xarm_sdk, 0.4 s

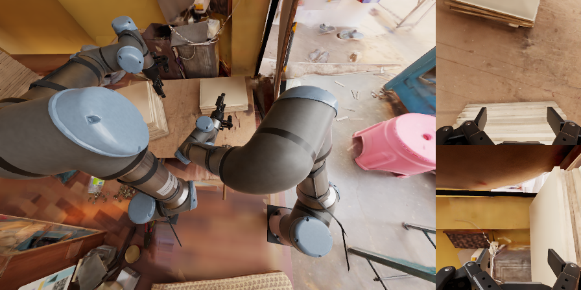R 622 65 145, 98 -17 -1, -1 0 -100, 87. L 585 407 216, 0 0 -100, -91 -42 0, 88. Camera 72 -21 765, 37 12 -92, 14 -99 -7
right.set_servo_cartesian([621.9, 65.2, 144.7, -90.3, 0.0, -100.0])
right.set_gripper_position(843)
left.set_servo_cartesian([584.8, 406.8, 215.8, -179.8, 0.0, -65.3])
left.set_gripper_position(850)

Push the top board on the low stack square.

right.set_servo_cartesian([615.6, 63.2, 162.4, -90.3, -0.1, -100.1])
right.set_gripper_position(850)
left.set_servo_cartesian([584.8, 406.8, 215.7, -179.7, 0.0, -65.3])
